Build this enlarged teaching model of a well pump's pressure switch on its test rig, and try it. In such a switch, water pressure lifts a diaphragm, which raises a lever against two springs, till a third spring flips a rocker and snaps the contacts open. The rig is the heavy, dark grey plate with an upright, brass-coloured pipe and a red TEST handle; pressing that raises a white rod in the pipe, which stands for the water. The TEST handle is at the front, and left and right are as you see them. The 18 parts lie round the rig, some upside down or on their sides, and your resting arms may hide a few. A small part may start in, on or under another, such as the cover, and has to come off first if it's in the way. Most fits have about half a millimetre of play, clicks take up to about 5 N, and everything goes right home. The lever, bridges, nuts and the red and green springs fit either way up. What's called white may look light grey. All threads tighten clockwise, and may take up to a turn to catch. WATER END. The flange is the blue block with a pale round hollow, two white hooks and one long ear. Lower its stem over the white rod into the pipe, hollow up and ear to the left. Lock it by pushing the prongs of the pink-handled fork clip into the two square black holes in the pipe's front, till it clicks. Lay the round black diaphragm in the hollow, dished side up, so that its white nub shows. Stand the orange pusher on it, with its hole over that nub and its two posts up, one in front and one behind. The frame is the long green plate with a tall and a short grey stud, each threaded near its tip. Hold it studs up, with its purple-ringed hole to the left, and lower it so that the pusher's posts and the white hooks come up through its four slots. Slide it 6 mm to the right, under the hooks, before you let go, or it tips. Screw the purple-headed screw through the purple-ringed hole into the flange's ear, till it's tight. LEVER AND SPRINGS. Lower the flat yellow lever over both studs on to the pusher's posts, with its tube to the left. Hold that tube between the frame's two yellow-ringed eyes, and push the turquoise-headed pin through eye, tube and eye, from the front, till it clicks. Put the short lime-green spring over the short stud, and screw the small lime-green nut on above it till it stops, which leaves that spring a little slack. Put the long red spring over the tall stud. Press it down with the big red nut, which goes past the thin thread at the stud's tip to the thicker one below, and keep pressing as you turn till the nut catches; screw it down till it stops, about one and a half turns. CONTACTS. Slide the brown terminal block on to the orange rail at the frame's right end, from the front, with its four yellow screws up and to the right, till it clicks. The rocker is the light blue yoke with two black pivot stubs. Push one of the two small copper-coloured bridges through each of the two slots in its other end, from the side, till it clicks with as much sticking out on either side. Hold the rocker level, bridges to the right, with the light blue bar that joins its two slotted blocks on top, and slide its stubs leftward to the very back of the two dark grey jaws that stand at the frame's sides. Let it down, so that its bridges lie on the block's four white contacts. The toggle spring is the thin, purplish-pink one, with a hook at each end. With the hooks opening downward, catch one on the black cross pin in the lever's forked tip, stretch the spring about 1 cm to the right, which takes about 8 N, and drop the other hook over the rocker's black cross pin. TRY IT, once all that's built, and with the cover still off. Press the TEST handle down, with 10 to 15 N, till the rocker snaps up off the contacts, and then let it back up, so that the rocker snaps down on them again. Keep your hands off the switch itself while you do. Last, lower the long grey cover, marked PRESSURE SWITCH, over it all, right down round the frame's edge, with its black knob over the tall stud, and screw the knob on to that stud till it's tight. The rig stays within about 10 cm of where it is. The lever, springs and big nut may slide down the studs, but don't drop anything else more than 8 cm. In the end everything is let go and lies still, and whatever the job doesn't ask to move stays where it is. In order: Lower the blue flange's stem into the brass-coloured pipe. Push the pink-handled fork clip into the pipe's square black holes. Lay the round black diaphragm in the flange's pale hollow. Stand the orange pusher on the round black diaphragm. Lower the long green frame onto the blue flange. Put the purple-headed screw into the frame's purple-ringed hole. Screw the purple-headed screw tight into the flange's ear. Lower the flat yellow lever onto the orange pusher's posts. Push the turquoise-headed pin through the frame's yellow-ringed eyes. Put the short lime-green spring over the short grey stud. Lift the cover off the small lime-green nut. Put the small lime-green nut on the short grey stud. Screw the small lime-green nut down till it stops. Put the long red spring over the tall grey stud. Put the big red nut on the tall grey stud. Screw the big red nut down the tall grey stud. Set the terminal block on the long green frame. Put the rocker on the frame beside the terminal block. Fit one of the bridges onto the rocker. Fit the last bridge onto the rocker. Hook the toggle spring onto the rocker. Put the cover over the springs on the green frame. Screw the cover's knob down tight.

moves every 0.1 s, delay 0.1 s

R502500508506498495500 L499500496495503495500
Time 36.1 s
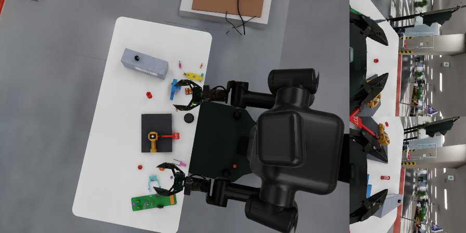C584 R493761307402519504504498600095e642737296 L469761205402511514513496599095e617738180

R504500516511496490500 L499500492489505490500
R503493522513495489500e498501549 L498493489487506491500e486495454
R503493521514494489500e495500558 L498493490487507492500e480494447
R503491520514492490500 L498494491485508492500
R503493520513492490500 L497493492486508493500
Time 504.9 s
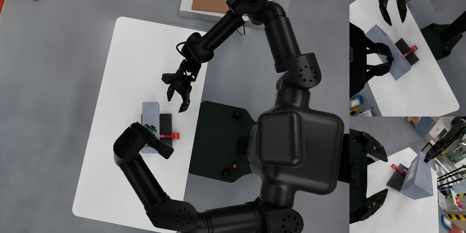C584 R499770288469564430447549569094e578680371 L471748254499600499435499424022e505666194

L498500503502503499490
hold
hold
hold
L500500501500499500514
L500500501500500500509
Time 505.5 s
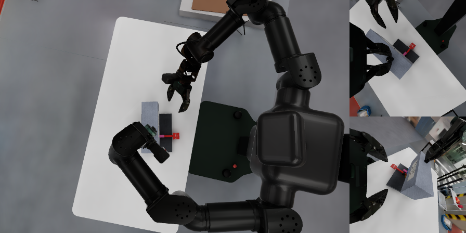C584 R499770288469564430447549569094e578680371 L471748254500600500427500432022e505669199

L500500500500500500507
hold
hold
hold
hold
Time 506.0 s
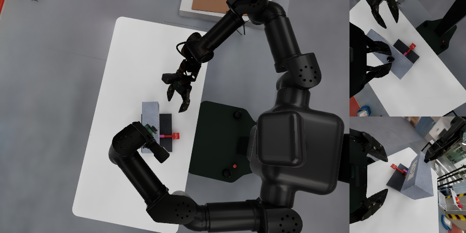C584 R499770288469564430447549569094e578680371 L471748255500600500427500431029e505669199

L500499499500493500500
L500499500500486501500
L498499496498473501500
L500500497499463500500
L501501494498460500500
L503501496499460500500
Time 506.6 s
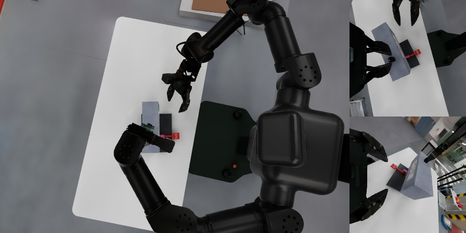C584 R499770288469564430447549569094e578680371 L470747255499600500468500405030e505665188

L504500499500460500500
L504500499500460500500
L503500499499460500500e501504491
L503499499499459500500e500506497
L505500503501459499500
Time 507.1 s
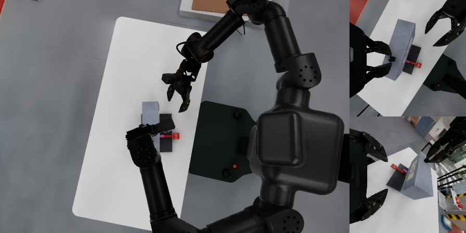C584 R499770288469564430447549569094e578680371 L470748254499600498545499411030e506664179

L504499504501460500500
L503499504501460500500
L503499504501460500500
L502500504500460500500
L502500504501459500500
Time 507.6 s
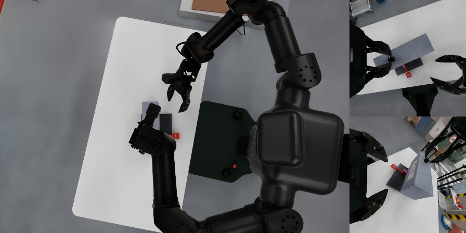C584 R499770288469564430447549569094e578680371 L471748253500600499595499470030e505666186

L501500504501477500500
L502500505501495499500
L500500502
hold
hold
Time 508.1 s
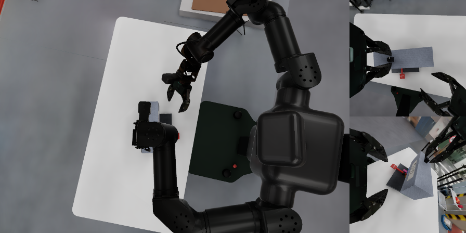C584 R499770288469564430447549569094e578680371 L471748254500600499600500497030e505670192

L500499501500500500470
L500500501500500500470
L500500500500500500479
L500500500500500500479
L500500500500500500479
L500500500500518500490
L500500500500537500490
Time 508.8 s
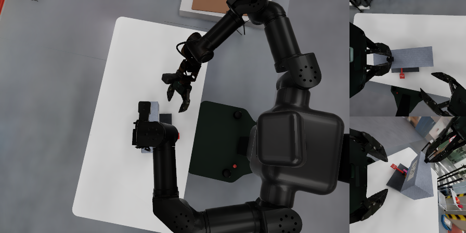C584 R499770288469564430447549569094e578680371 L471748254500600499600500497022e505670192

L500500499500543501490
L500500499500543501490
L500500499500543501490
L499500499500542501490
L499500499500530500490
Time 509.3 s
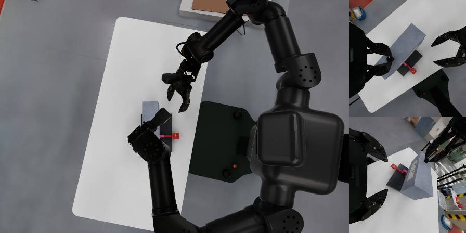C584 R499770288469564430447549569094e578680371 L471748255500600499565499424022e506664180

L500500500500500500490
L500500500500500500490
L502500501500508500490
hold
hold
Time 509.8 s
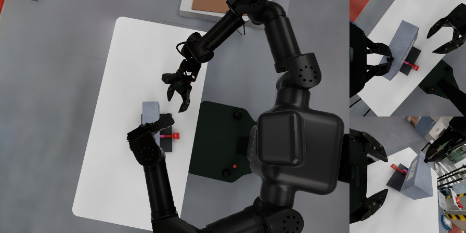C584 R499770288469564430447549569094e578680371 L471748254500600499551499414022e506664179

hold
L500500500500500500514
L500500500500500500507
L500500500500500500505
hold
hold
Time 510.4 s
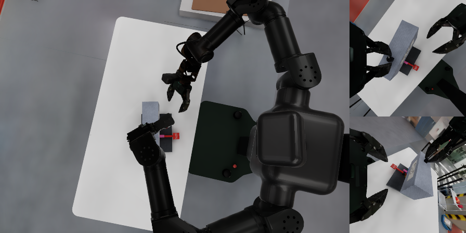C584 R499770288469564430447549569094e578680371 L471748255500600499551499414028e507664178

hold
L500489499
L500478498
L503477486
L507483474
L510490467
L510494469
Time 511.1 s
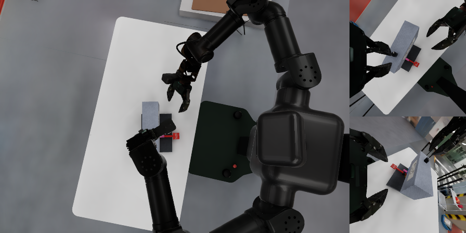C584 R499770288469564430447549569094e578680371 L473740249500600500551500414028e508661172

L508496473
L505497485
L504498487
L505498485
L504498485
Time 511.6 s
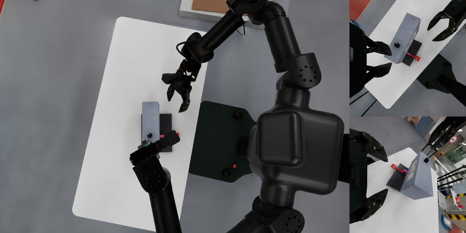C584 R499770288469564430447549569094e578680371 L476738238500600500551500414028e512659161

L504499489e504504489
L503499491e504505491
L503499493
L503499493
L503499492
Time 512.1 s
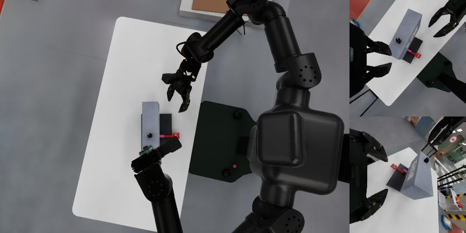C584 R499770288469564430447549569094e578680371 L478737233500600500551499414028e515660156

L502498492
L501499495
L501500498
hold
hold
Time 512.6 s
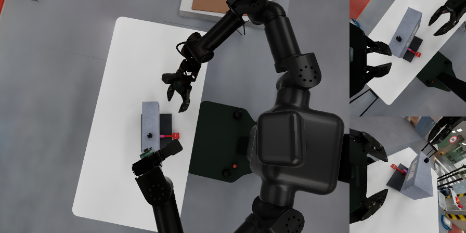C584 R499770288469564430447549569094e578680371 L478737230500600500551500414028e516661154

hold
hold
hold
hold
hold
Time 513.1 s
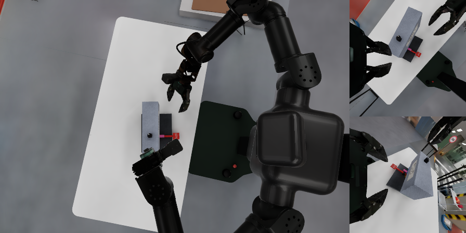C584 R499770288469564430447549569094e578680371 L479737230500600499551499414028e516661154

hold
hold
hold
hold
hold
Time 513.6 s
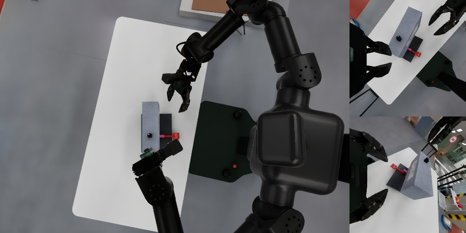C584 R499770288469564430447549569094e578680371 L479737230500600499551499414028e516661154

done
